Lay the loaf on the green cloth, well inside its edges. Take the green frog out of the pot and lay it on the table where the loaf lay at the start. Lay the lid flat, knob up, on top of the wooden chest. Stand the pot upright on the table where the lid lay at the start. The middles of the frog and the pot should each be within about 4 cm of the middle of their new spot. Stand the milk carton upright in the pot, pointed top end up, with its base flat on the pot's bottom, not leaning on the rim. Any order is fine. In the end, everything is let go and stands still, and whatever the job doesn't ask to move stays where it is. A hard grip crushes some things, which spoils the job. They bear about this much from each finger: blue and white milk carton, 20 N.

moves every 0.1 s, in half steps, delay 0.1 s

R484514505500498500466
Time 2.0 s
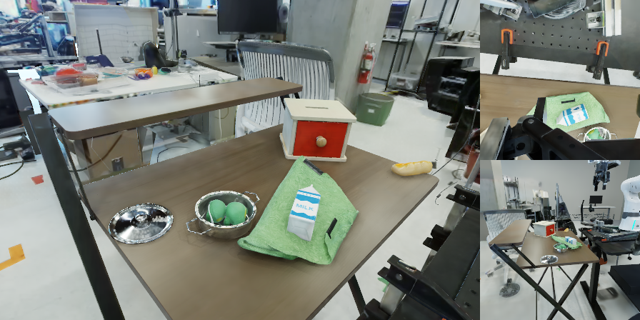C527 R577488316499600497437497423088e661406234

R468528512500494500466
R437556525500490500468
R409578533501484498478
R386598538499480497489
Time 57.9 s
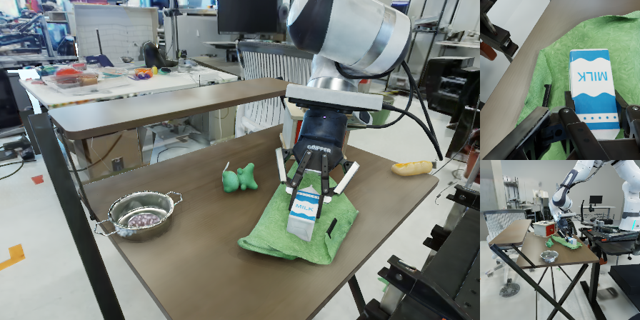C527 R530571346478576440406500534039e590430320

R510384490504496502500
R494378485516484509500
R482386483528472515500
R466414479540460522500
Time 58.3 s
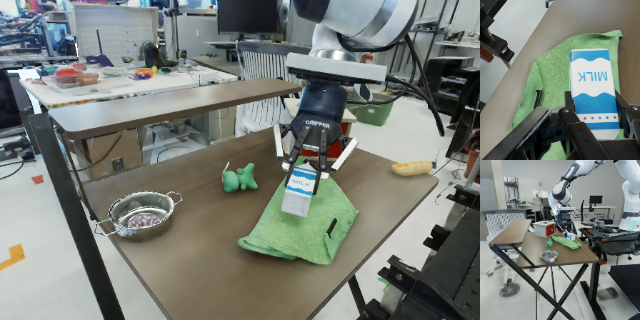C527 R526557348476579443405493530039e592423315

R454442480549450527500
R451466480554446531500
R452480483554444531500
R455486487555444532500
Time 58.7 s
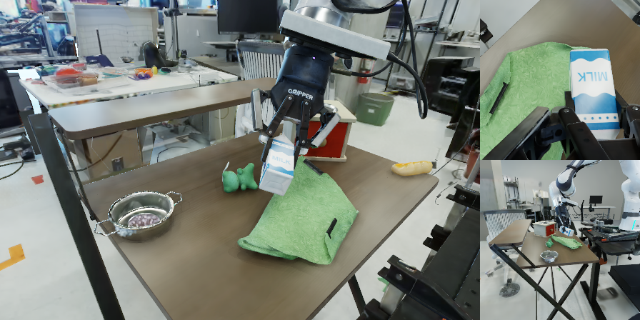C527 R514550347474587458404473502039e592416308

R457488491555444532500
R455488491555444532500
R453488490554444534500
R448488490554444534500
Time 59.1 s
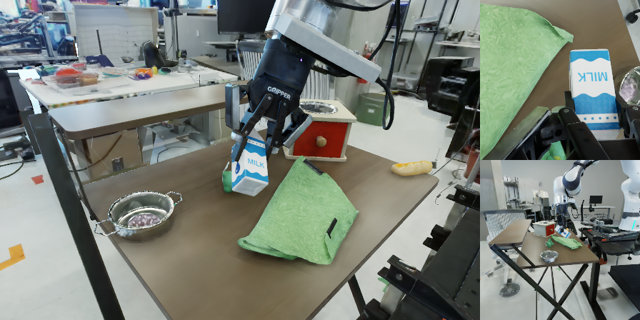C527 R503550347468591476414461468039e591415304

R447488489556444535500
R445492493554444534500
R443498496554444534500
R438506501554446534500
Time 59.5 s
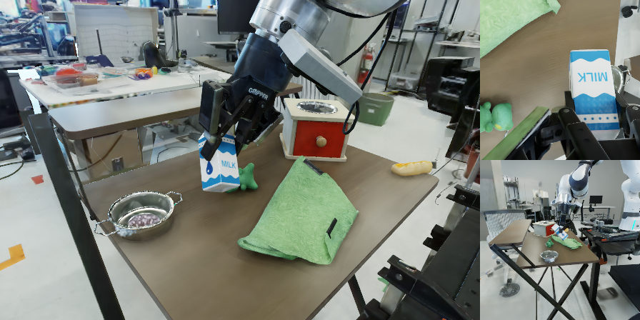C527 R492547345455589491435461435039e591416305

R435512503554446534500
R427518504553446536500
R421518507553446536500
R414516512552448538500
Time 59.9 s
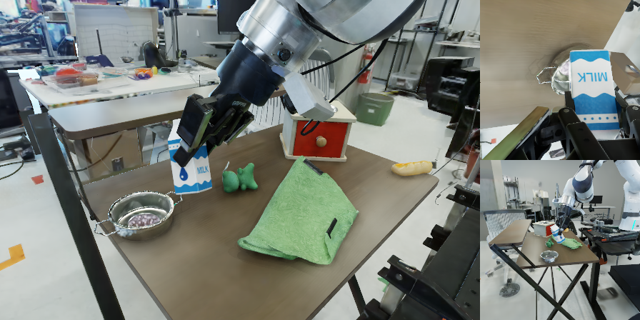C527 R482549342442582500463473411039e593424316

R407514516551450539500
R414512517544456536500
R422510514539464533500
R437504516531474526500
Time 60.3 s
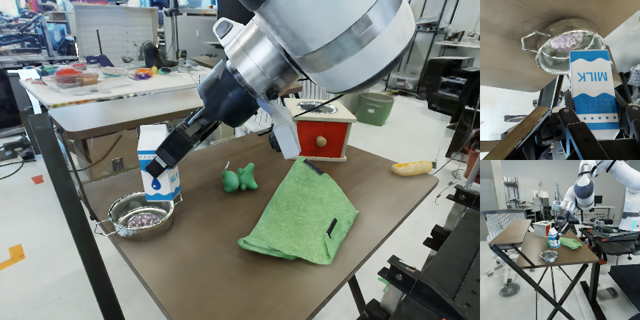C527 R471552342430572501489490401039e596440330

R449496514525480521500
R466488513517488514500
R476484514512492511500
R483480514510496507500
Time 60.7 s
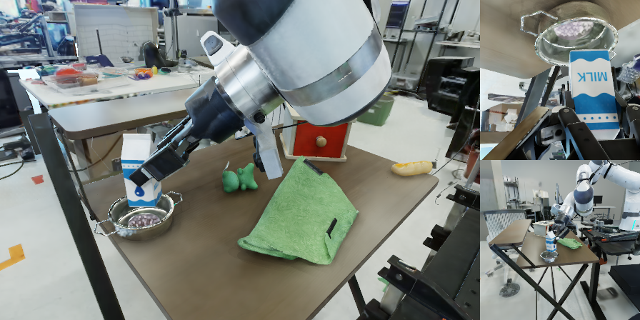C527 R466554342426567501496497400039e596449335

R489480512508496507500
R492482511506498506500
R493482510506498506500
R493486508505498503500
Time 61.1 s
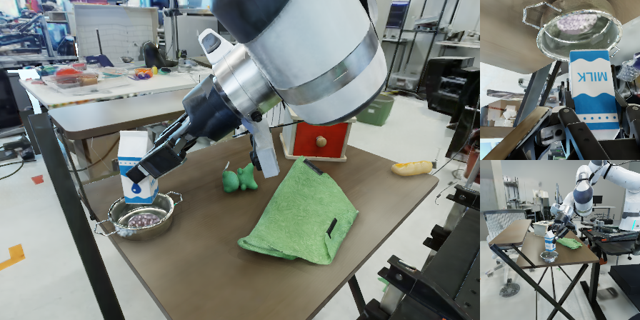C527 R465552343425566501497499400039e597450335

R497494505
hold
hold
hold
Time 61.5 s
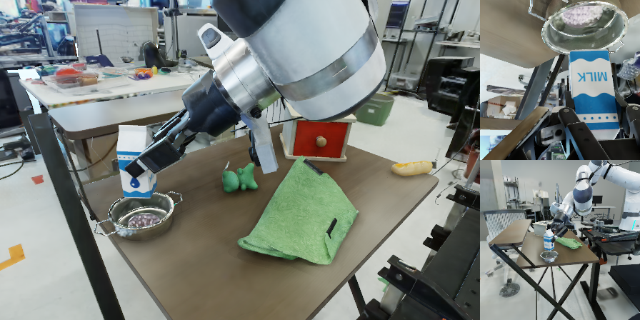C527 R465551344424565502498500400039e597451336

hold
R490520501
R481538506
R481556506
R485568506
R494566503
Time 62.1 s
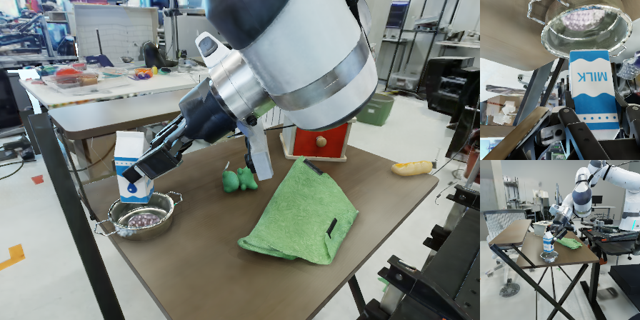C527 R463556344424565501498499400039e596455336

R498556504
R501542503
R504530502
R501522503
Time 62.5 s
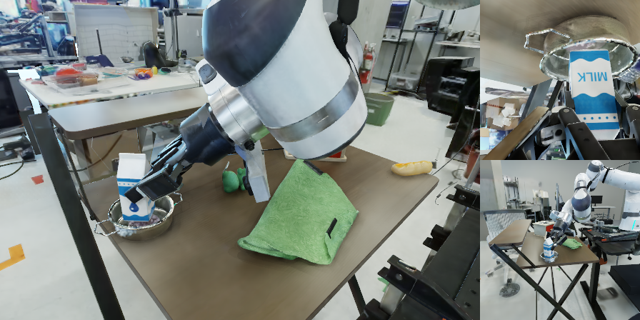C527 R463563344424565501498499400039e595461337

R497518505
R503512504
R509510500
R510508499
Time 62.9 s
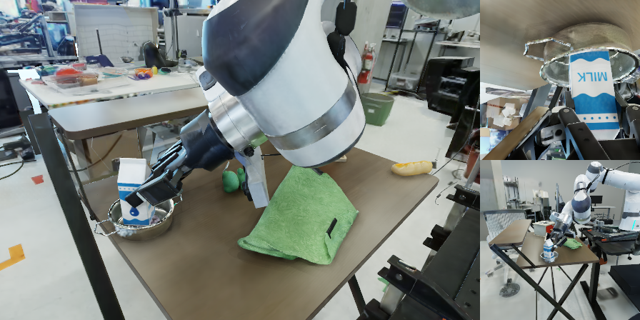C527 R463564344423564501498499400039e595463338

R510508499
R510508499
R508508498
R508506498
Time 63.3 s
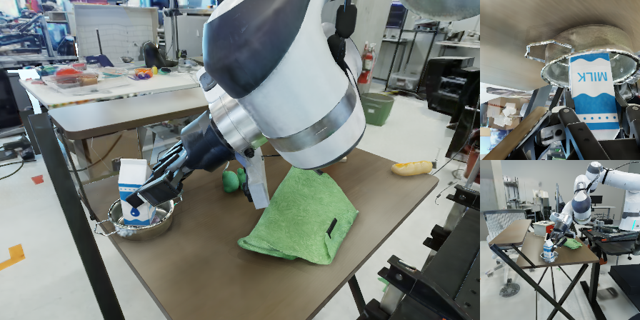C527 R464565344424565502498500400039e595463338

R506504497
R503500495
R502498496
R502496496
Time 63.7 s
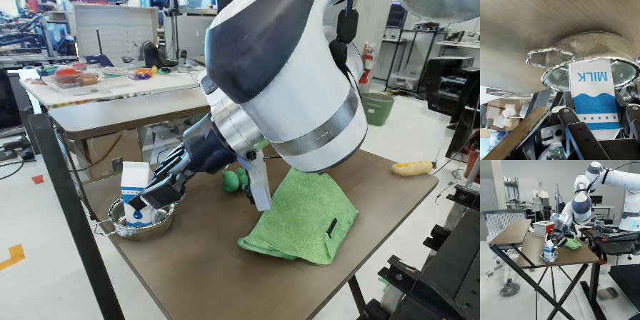C527 R464565344424565502498500400039e595463338

R503496499
R502496501
R504496502
R502496501
R502496501
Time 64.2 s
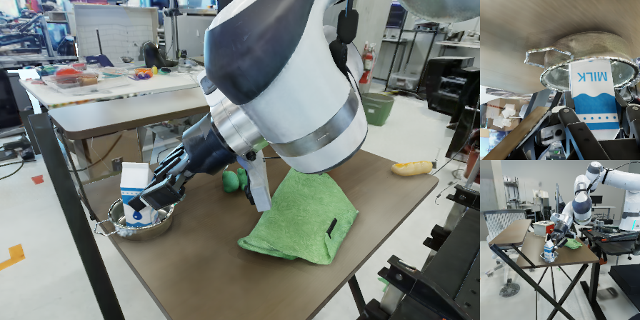C527 R464565344424565502498501400039e595463338

hold
hold
hold
hold
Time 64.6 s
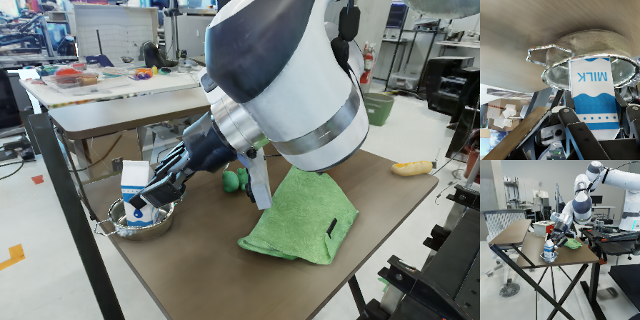C527 R465565344424565502498501400039e595462337

hold
hold
R499500497499500502520
R499500497499500502520
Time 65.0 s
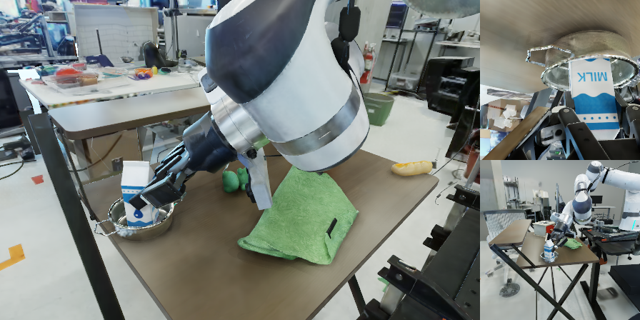C527 R465565344424565502498500400041e595462337

R498500499499500502517
R500500500499500502508
hold
hold
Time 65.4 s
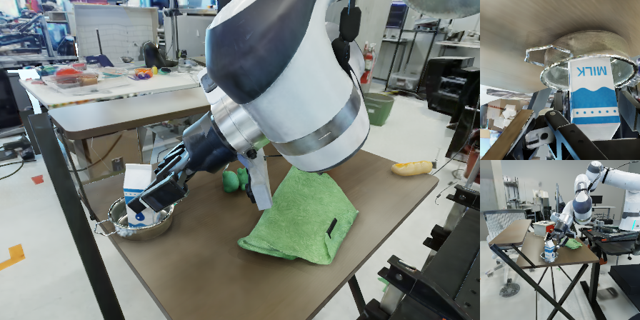C527 R465565344424565502498500400059e595462338

R520488497
R539474496
R564452496
R583430497
R601428507503498495500
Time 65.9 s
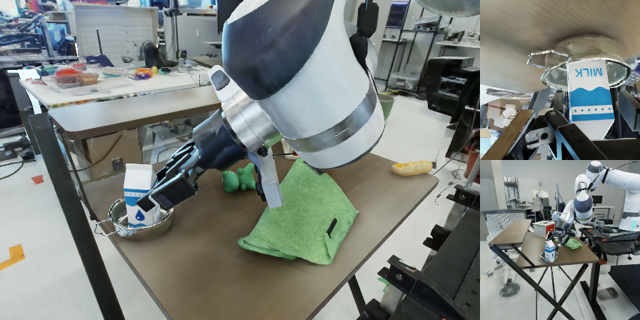C527 R470562344424565502497499400059e601459339

R614436516503496490500
R631454530503494481500
R644466537503490474500
R655478545503488470500
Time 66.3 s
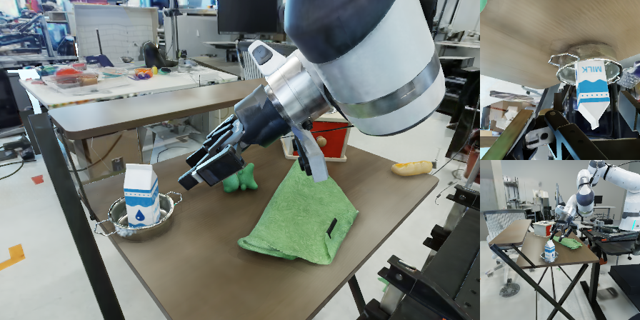C527 R487555349427568501499501400059e613447339

R665486553505488466500
R667492557506488464500
R664492555507488463500
R660492553508488464500
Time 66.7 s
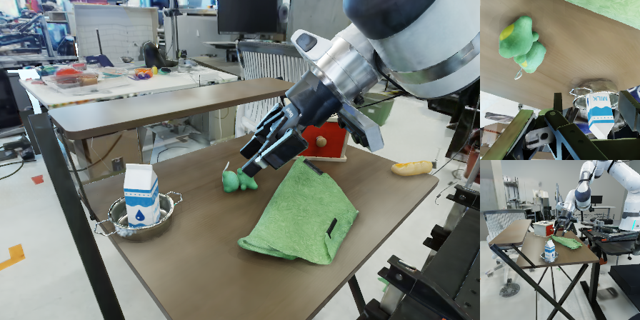C527 R511556359438579498504501400059e623432333

R656490553507488465500
R654488552507486465500
R653488553506486467500
R652488555506486467500
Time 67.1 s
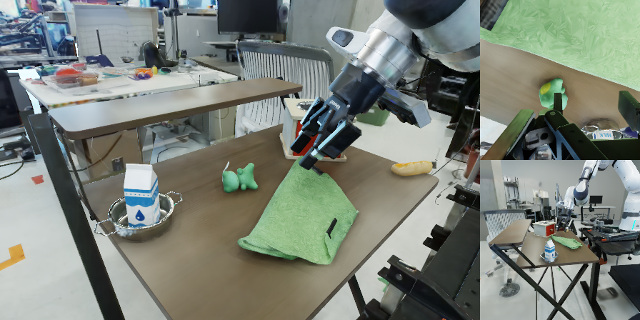C527 R535557368453588498508502400059e628420325

R650490554506484467500
R646490554506482467500
R643490555507482470500
R638492557507480470500
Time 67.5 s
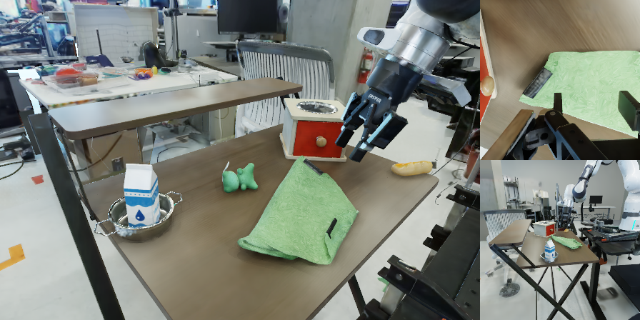C527 R560557377469595498512502401059e629414319

R634492559506480472500
R630494562505480471500
R627496564505478471500
R618502564504478472500
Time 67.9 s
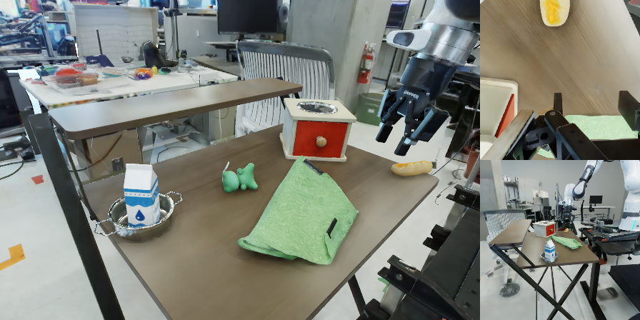C527 R584557386485599500517502401059e630411315

R612510563503480474500
R587524554502482480500
R566536545500482484500
R528546531498484492500
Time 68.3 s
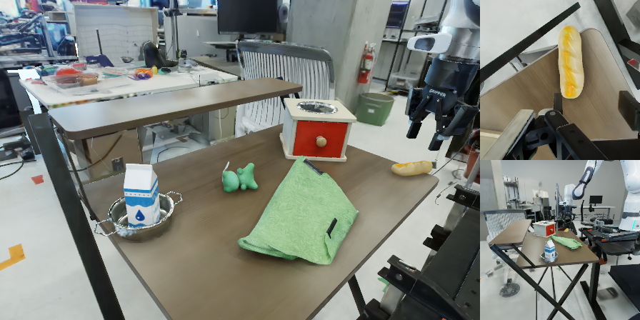C527 R604558393499600502521502402059e631411316

R499552522497486496500
R482544517497488501500
R474534515497490501500
R473524517499492502500
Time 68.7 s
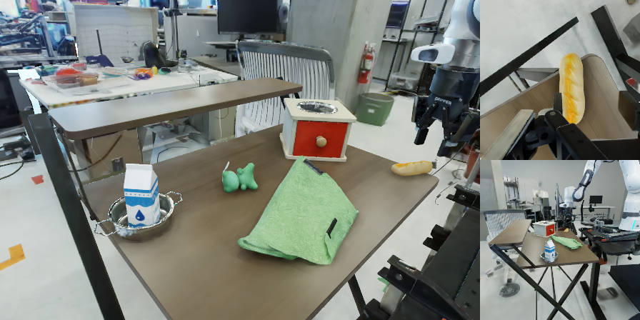C527 R607563394501600500524500403059e631413318

R474518518501492503500
R475516516500492504500
R478516515500492504500
R479516514498494504500
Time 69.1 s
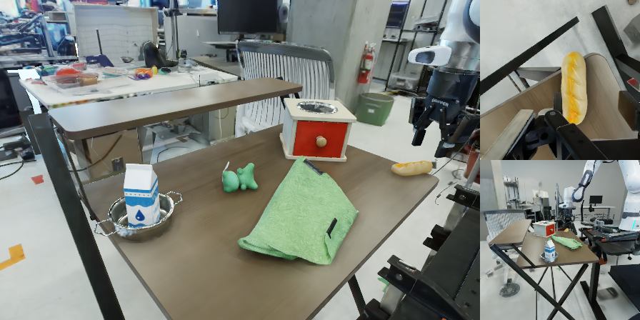C527 R606563395501600500524500403059e630414320

R484512509499494502500
R488508505
R495502502
hold
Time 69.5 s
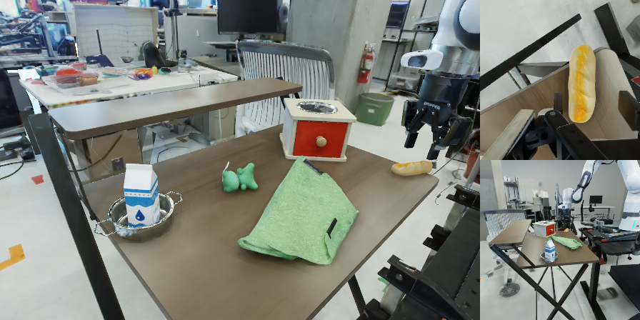C527 R603566396501600500527500404059e630416321

R503494499
R504494497
R503496495
R503496495
R503496495
R503496495
R503496495
R503496495
R499514502
R496532512500504500500
R494544511
R494554511
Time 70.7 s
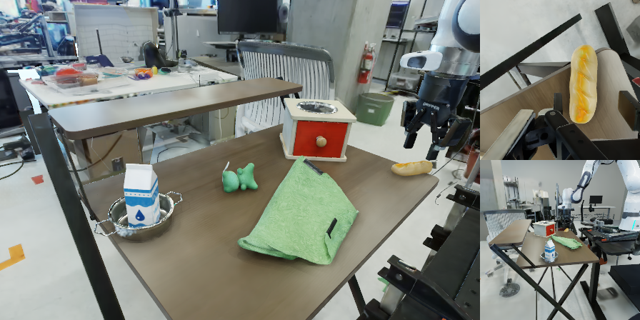C527 R604567396501600500527499404059e630417322

R492552511
R493548510
R491538513
R491530516
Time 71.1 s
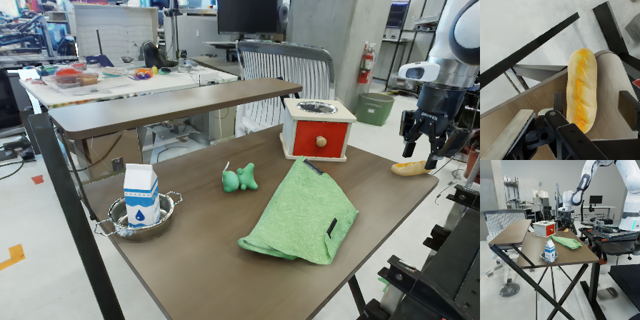C527 R604572395500600499527499404059e629420325

R492522514
R495518509
R495516509
R495516509
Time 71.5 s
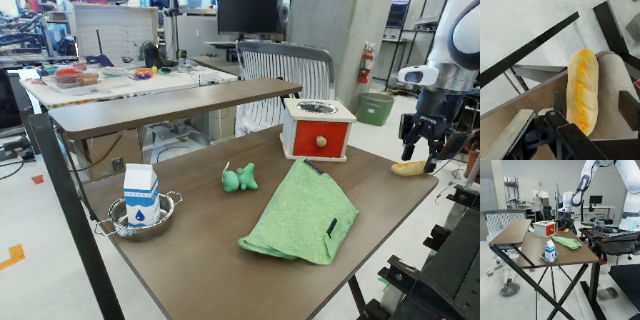C527 R604573395500600499527499404059e629421326

R493516508
R493516508
R494514506
R497510505
R499504506
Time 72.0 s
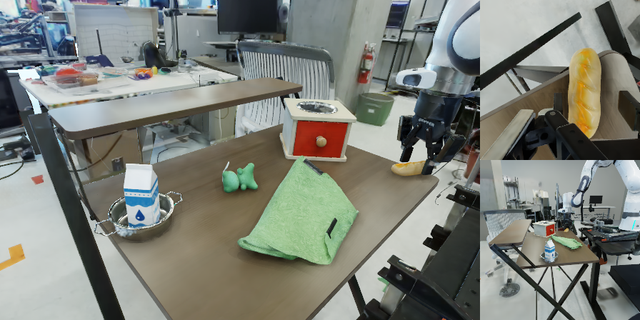C527 R603575395500600500526500403059e629421326

R501500507
R500498504
hold
hold
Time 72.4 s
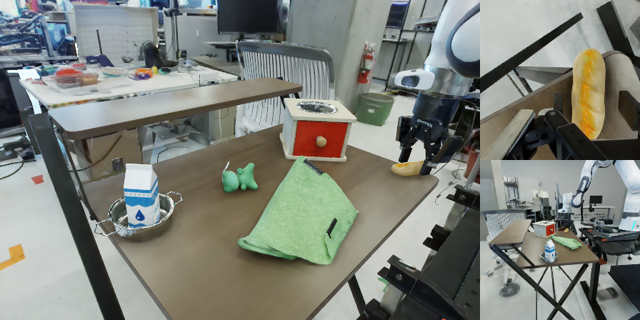C527 R603575396500600501525500403059e628422327

hold
hold
R501500498499500502460
R501500498499500502460
R501500498499500502460
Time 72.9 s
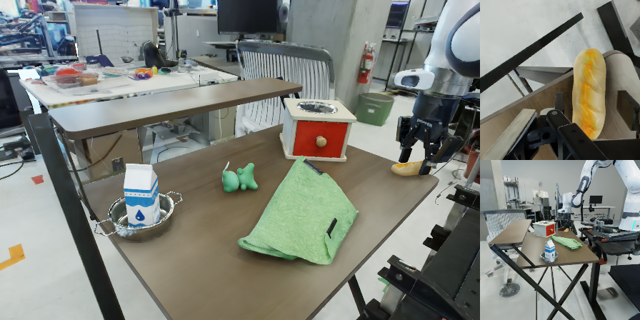C527 R603575396500600501525500403047e628422327

R501500498499500502460
R501500498499500502464
R501500498499500502471
R501500498499500502472
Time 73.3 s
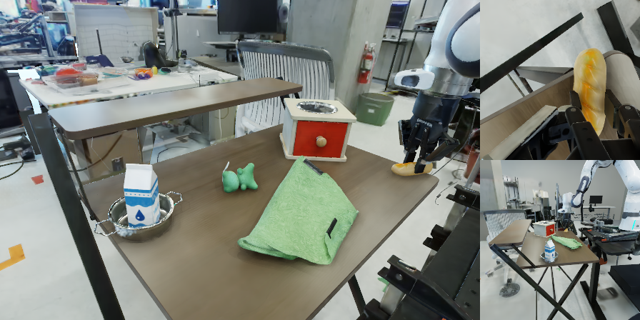C527 R603575396500600501525500403028e629422327

R499500497499500502472
R499478490
R499458481
R494432478500496500490
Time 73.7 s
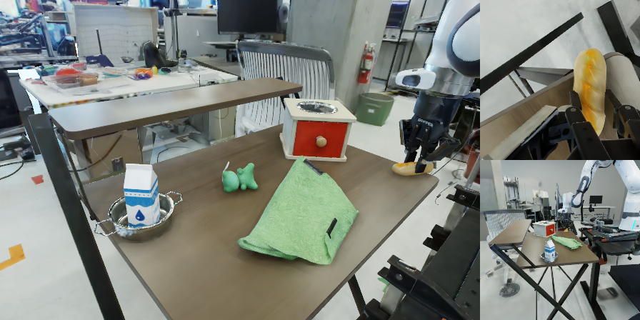C527 R603574397500600501525501403028e629421326

R489408474498494499490
R456404456499482497490
R424408438497472496490
R393430417497464496490
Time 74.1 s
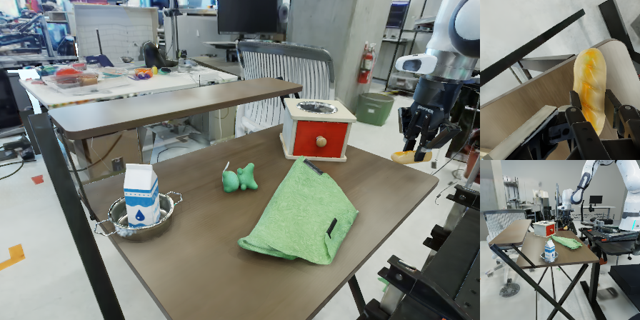C527 R597565395499600501530502405028e628417322

R376450405497458496490
R369468397499454497490
R372478396500452496490
R377484399500452496490
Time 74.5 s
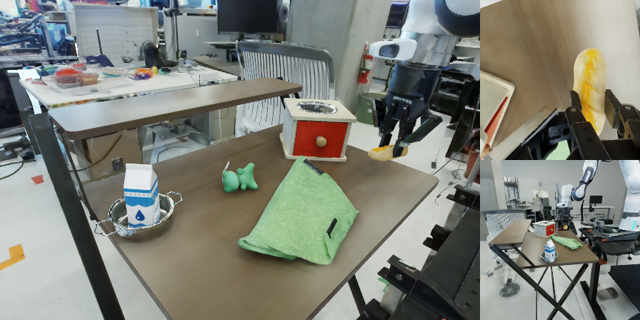C527 R575560382498600500549501413028e622413317

R380484403503452495490
R380484407503452495490
R380484410503452495490
R381492417503454495490
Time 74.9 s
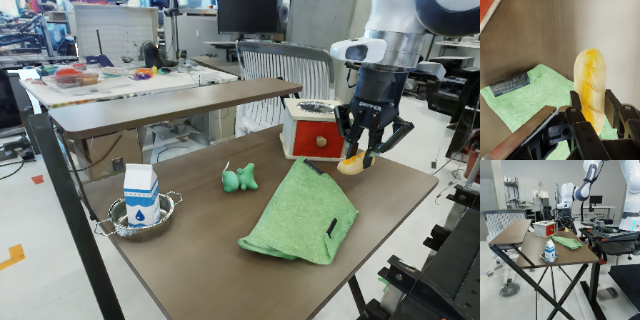C527 R553560368498600499568501427028e614412314

R382500424503454495490
R392518444503460495490
R402534458502466496490
R432550479500478496490
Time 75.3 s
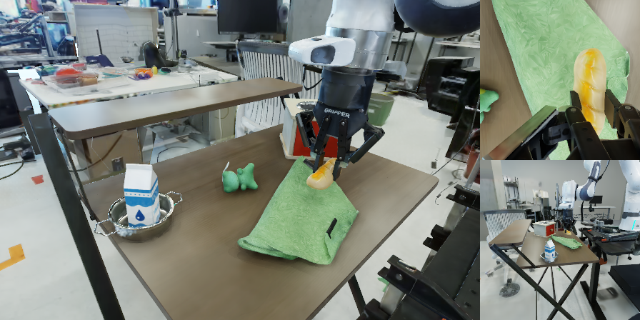C527 R536560356498600500582502443028e607414314

R459560491500488496490
R484558505500494496490
R495550509
R498538508
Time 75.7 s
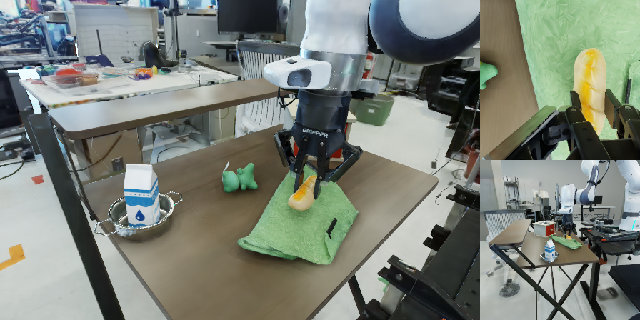C527 R532568354500600498586499448028e602419317

R499528506
R494518506
R491512509507502499490
R494508506507502499490
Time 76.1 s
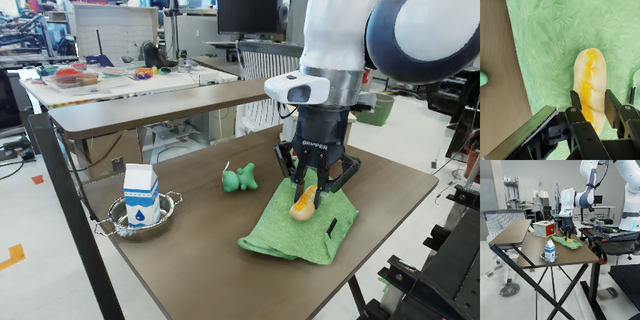C527 R532572354500600498586499448028e601421319

R499504502507502499490
hold
hold
hold
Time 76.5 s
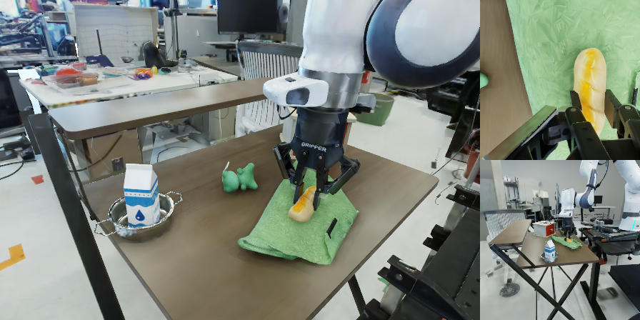C527 R532572354500600498585499448028e600422319

hold
hold
hold
R502498496
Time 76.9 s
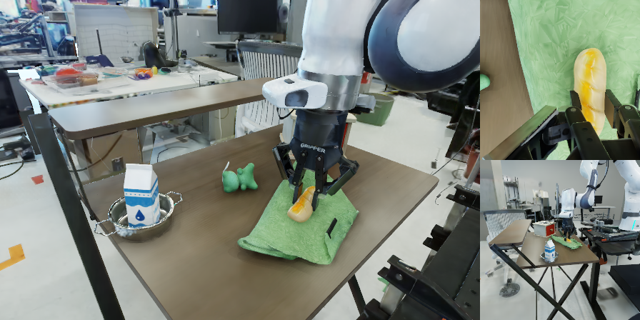C527 R532573354500600500585500448028e600422319

R504498497
R504496500
R504496500
R504494502
